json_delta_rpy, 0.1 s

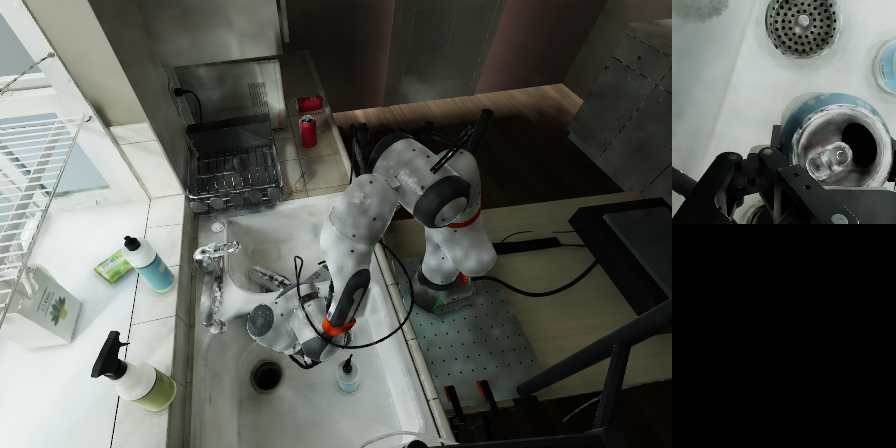R 426 146 -124, -27 -11 -96, -36 93 0, 66. Camera 398 486 900, -9 -61 -78, -99 15 0

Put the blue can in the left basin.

{"arm": {"position": {"x": 0.3, "y": -0.2, "z": -6.5}}}
